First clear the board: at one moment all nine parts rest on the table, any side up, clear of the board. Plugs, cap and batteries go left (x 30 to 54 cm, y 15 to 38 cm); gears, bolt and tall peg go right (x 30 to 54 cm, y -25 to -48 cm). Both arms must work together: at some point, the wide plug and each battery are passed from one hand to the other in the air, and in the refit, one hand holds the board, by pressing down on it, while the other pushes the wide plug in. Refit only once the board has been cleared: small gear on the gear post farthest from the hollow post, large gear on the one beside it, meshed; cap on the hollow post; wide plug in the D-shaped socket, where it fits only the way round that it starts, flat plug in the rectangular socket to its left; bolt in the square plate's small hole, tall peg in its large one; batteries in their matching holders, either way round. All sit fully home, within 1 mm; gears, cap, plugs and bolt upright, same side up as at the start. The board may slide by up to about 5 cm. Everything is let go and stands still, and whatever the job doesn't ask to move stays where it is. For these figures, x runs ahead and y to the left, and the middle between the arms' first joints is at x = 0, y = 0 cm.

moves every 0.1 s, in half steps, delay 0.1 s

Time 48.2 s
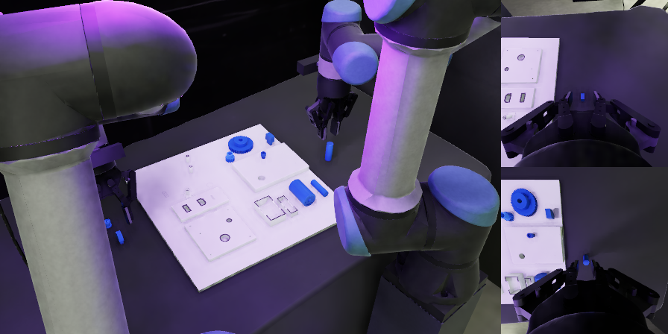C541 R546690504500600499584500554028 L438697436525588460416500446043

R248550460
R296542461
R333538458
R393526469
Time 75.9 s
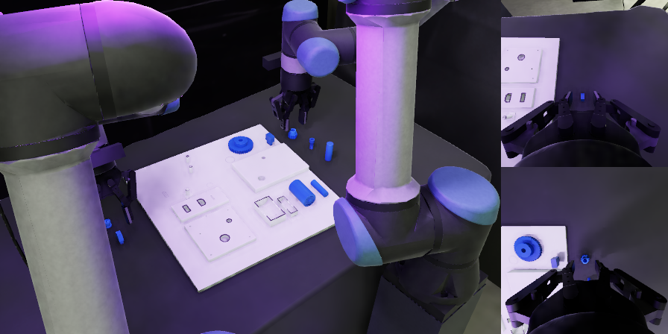C541 R531698525500600499584500554043 L438697436525588460416500446043

R499458504
R499466504
R499474504
R500482503
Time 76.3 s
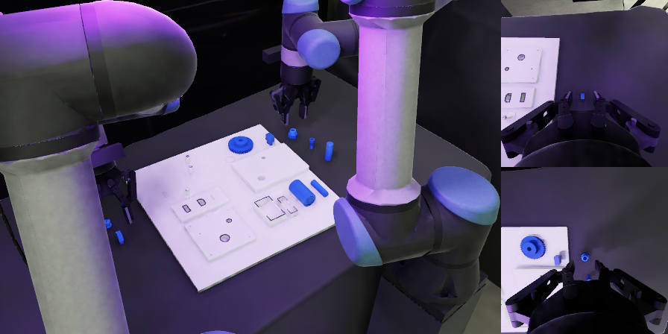C541 R531694525500600499584500554043 L438697436525588460416500446043

R500488503
R500492503
R500496503
hold
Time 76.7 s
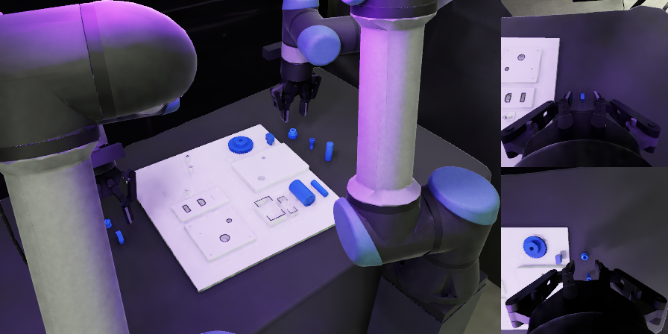C541 R531692526500600499584500554043 L438697436525588460416500446043

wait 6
R498504499
R500504497
R458510488
R367522457
R278536421
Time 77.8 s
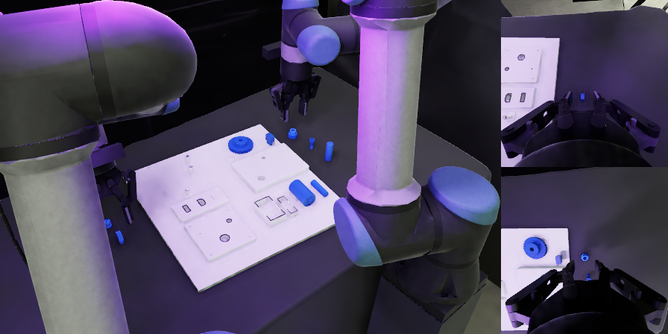C541 R528693525500600499584500554043 L438697436525588460416500446043

R297532426
R303532418
R365522441
R412512459
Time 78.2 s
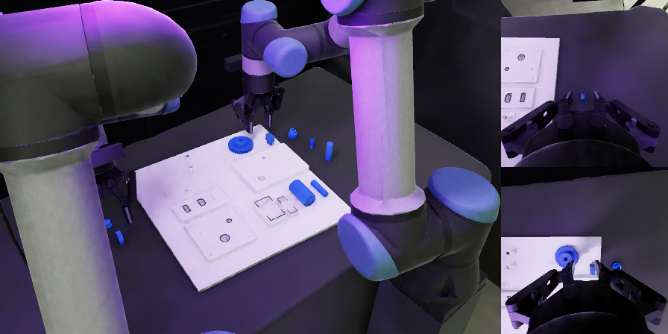C541 R504697516500600499584500554043 L438697436525588460416500446043

R449506476
R473502488
R487500494
R493498499
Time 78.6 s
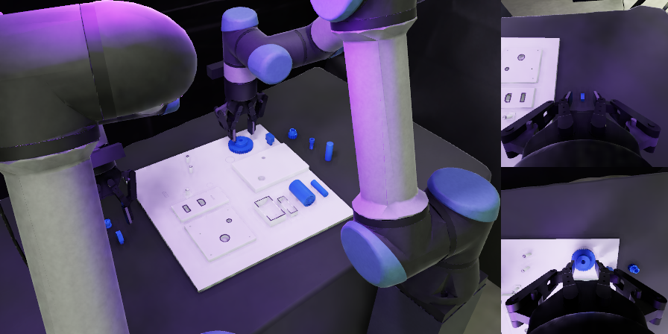C541 R498698513500600499584500554043 L438697436525588460416500446043

R496498499
hold
hold
hold
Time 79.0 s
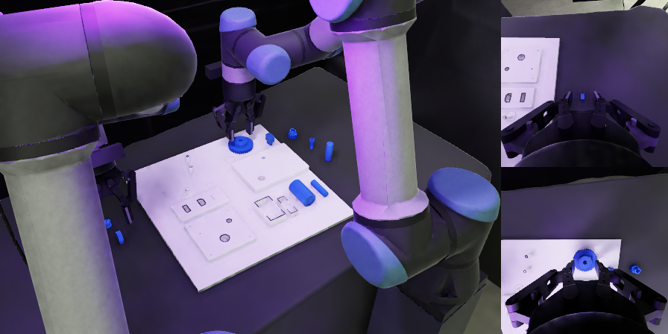C541 R497698513500600500584500554043 L438697436525588460416500446043

hold
R502508501
R502522501
R502530501
R503528500
R504522498
R504516498
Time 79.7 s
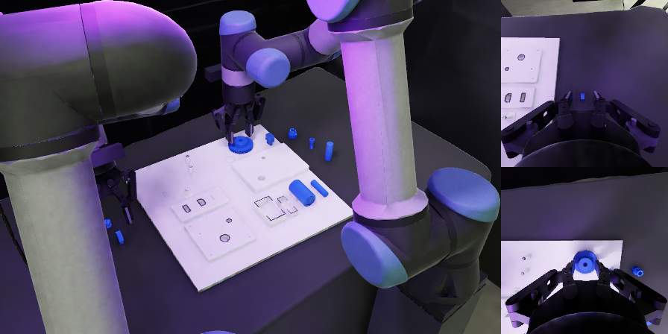C541 R497701514500600500584500554043 L438697436525588460416500446043

R504510498
R504508498
R503506497
R503504497
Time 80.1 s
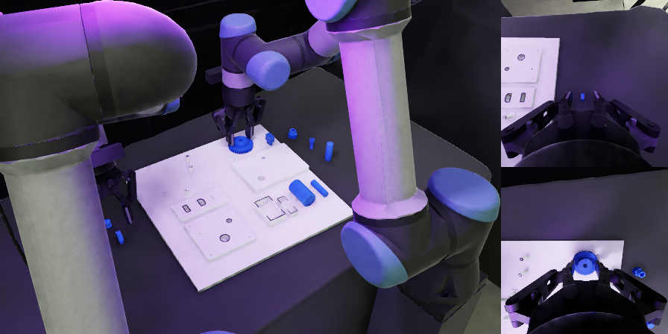C541 R497702513500600500584500554043 L438697436525588460416500446043

hold
hold
hold
hold
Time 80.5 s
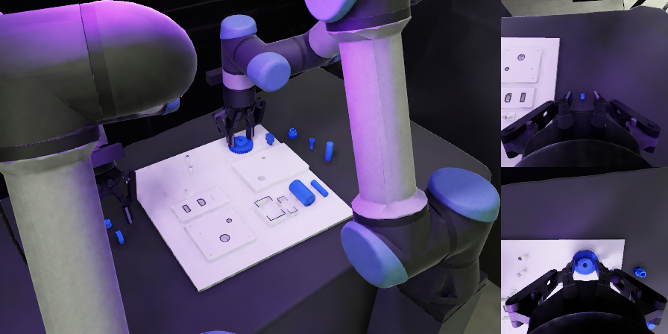C541 R497702513500600499584500554043 L438697436525588460416500446043

hold
R499498502502500501460
R499498502502500501460
R499498502502500501460
hold
